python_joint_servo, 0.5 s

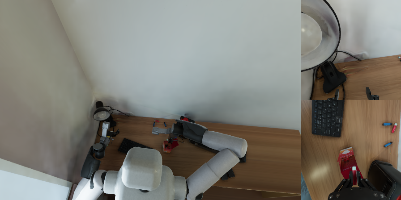R joints 127 43 -135 -120 72 51 25, 341 -141 185, 9 8 -99, 99 -13 8, 9. L joints 31 30 -11 -128 -34 41 3, 401 293 127, 81 -10 -58, -13 -99 0, 70. Camera -89 -8 1362, 54 2 -84, 9 -100 3
right.servo_j([2.214, 0.757, -2.362, -2.100, 1.259, 0.898, 0.431])
right.gripper.move(0.009)
left.servo_j([0.544, 0.527, -0.186, -2.240, -0.588, 0.723, 0.054])
left.gripper.move(0.070)

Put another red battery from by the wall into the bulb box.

right.servo_j([2.215, 0.759, -2.345, -2.102, 1.152, 0.898, 0.555])
right.gripper.move(0.000)
